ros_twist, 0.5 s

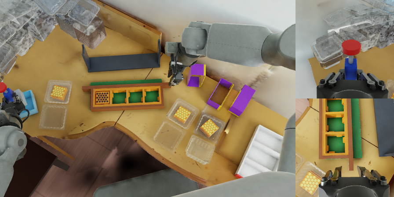R 553 -192 84, 4 20 -98, 98 -21 -1, 41. L 626 408 128, 84 18 -51, 22 -98 1, 26. Camera 115 8 1083, 36 -9 -93, -25 -97 0

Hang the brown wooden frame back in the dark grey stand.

right_twist: {linear: {x: -0.001, y: -0.021, z: -0.008}, angular: {x: -0.01, y: 0.00, z: 0.00}}
right_gripper: {position: 0.042}
left_twist: {linear: {x: 0.001, y: 0.001, z: 0.000}, angular: {x: 0.00, y: 0.00, z: 0.01}}
left_gripper: {position: 0.000}
